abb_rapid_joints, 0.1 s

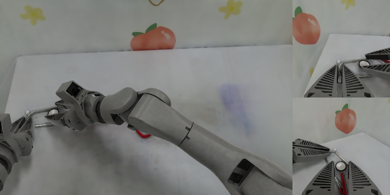R joints -40 -17 -52 -102 30 -54 7, 521 223 33, 38 70 -61, 88 -48 1, 43. L joints 96 8 -12 -139 -11 58 -3, 503 310 17, 81 2 -58, 2 -100 0, 13. Camera 31 -21 828, 55 -4 -84, -7 -100 0
T_ROB_R: MoveAbsJ [-39.6,-16.7,-52.4,-102.2,30.2,-53.7,7.4], vmax, fine, tool0;
T_ROB_R: g_MoveTo 43.0;
T_ROB_L: MoveAbsJ [96.4,7.6,-12.5,-138.6,-11.4,58.4,-3.0], vmax, fine, tool0;
T_ROB_L: g_MoveTo 12.7;

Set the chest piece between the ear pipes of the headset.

T_ROB_R: MoveAbsJ [-46.0,-20.3,-47.5,-114.6,32.6,-58.2,1.9], vmax, fine, tool0;
T_ROB_R: g_MoveTo 47.0;
T_ROB_L: MoveAbsJ [96.5,7.6,-12.7,-139.4,-11.6,58.7,-3.0], vmax, fine, tool0;
T_ROB_L: g_MoveTo 24.0;
